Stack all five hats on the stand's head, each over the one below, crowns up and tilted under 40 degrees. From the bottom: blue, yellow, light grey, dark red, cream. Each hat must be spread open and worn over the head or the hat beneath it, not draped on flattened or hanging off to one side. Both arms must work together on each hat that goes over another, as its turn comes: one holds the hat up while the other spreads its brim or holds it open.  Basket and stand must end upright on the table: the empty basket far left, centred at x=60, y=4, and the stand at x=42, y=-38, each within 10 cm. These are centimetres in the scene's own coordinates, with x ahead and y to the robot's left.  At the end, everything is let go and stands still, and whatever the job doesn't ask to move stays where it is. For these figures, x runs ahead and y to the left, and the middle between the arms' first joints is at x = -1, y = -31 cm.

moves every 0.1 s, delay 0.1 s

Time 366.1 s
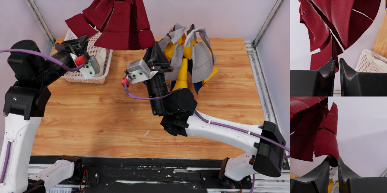C560 R505615368478453586582444490014 L457617374565507576527591469007

R499497499 L497487500506499500494
R499497499 L497487500506498500494
R499497499 L496487500506498500494
R499497499 L496487501507498500494
R499497499 L496486501507498500494
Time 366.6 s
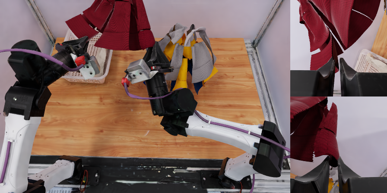C560 R505615368478453586582444490014 L457618374565508576527591468007

R499497499 L496486501507498500494
R499496498 L496484500507498500494
R499496499 L496484500507498500494
R499496498502499501517 L496484500507498500493
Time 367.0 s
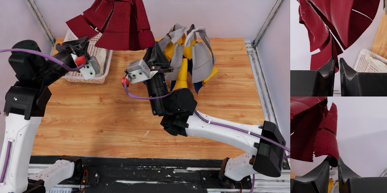C560 R505615368478454586582444490014 L458618374565508576527591468007

R499496498502499501517 L496484500507498500493
R498496498502498501515 L496483500508498500493
R486501498502496494500 L497476501511499500493
R478504497502494491500 L496474502512498500493
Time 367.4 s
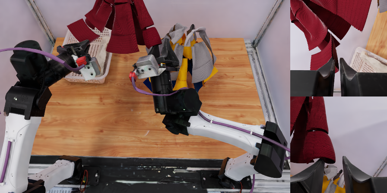C560 R511613369487452587587452486031 L457621374565512575526589463008

R478505497502494490500 L496475502512498500493
R478505498502494491500 L496476502511498500493
R480506498501495491500 L496479502510498500493
R482507499500496492500 L496484502507498500493
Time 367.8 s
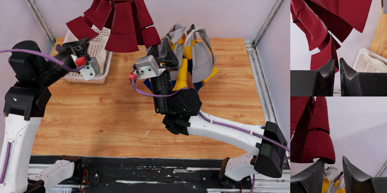C560 R510612368484450585586451488031 L457618374565508576526591468008

R486508500499498493500 L497488502505498500493
R490508501499500494500 L497491501503499499493
R495507503498501496500 L498493501
R498507504498502498500 L499494500
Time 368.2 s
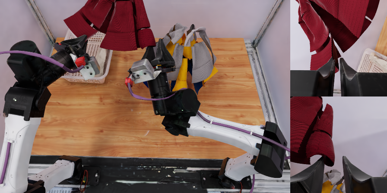C560 R506612367478450584584447490031 L457616374564506577526592472008

R499507504498502499500 L500494499
R501506503 L501495499
R502505503 L501495499
R503503502 L501495499
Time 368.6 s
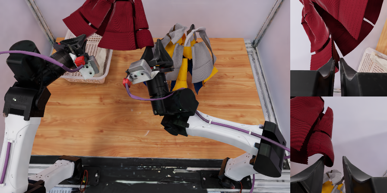C560 R505613367477451584583445491031 L456616375563506577526592472008

R503503502 L501495498
R502502501 L501496498
R502502501 L502497498
R502502501 L502497498
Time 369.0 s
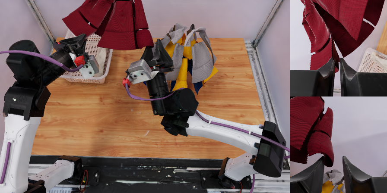C560 R505613367477451584583445491031 L456616375563505577526593472008

R502501501 L502498499
R502501501 L502498499
L501498499
L501498499
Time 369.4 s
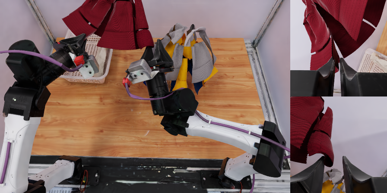C560 R505614368478451585583445490031 L456616375564505577527592472008

hold
hold
hold
hold
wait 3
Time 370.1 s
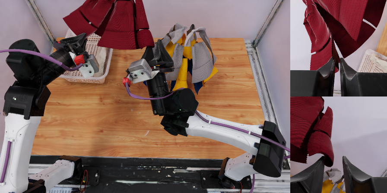C560 R506614368479452585584446490031 L457615375564505577527592472007

hold
R500505493
R501509487
R502514482500499501500
R502518478499498501500
R502516480499494504500 L499501501
R504511482499491508500
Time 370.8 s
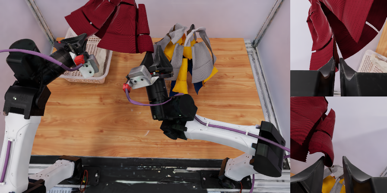C560 R505619364478452585584446491031 L457616375565505576527592471006

R504508487498487513500
R501508490498483517500
R497510492497480519500
R493512493497478520500
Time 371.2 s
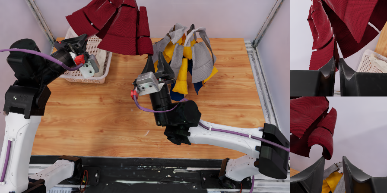C560 R506621362477451584590456499031 L457616375565505576527592471006

R492512495498478519500
R485515495498477515500 L506498496501503500495
R477522496498479508500 L511496493501506499496
R472527497497478505500 L511496493502506499496
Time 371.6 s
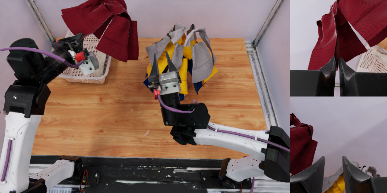C560 R511619361480445581598482512031 L453617377559507581527592472005

R472528496497478504500 L510496493501505499496
R473527497497479502500 L509496494501505499496
R475524496497483499500 L508496494501505499496
R477520496497487496500 L505497496501503499496
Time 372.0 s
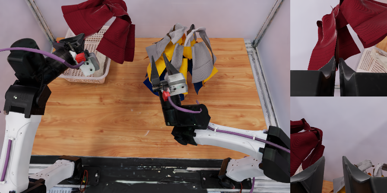C560 R509621361477443579597492523031 L455617376561507579527592472005

R478519495498489493500 L502497497
R479520496498491492500 L500498499
R478521497498492491500 L500499500
R479522497498492490500
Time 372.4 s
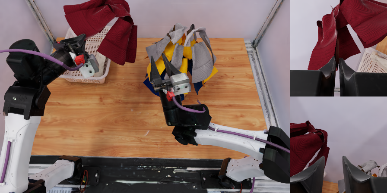C560 R509620361476442578596496527031 L456616375563506578526592472005

R480521498497493490500
R483518499497495491500
R488512500498497493500
R493507500498499495500 L499501502
